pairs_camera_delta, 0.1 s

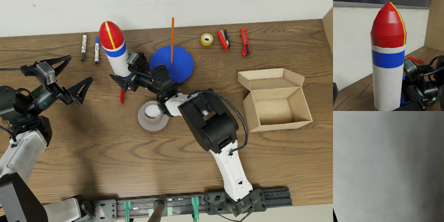R -166 -163 791, -87 -46 16, 49 -82 29, 94. L -254 -119 626, 71 -67 22, 71 67 -24, 93. Camera 835, 0 -34 -94

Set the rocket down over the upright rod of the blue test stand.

R: position x=+0 y=+0 z=+0 rotation rx=-0.3 ry=+0.0 rz=+0.0 grip=-41 | L: position x=+0 y=+0 z=+0 rotation rx=+0.1 ry=+0.0 rz=+0.0 grip=+1
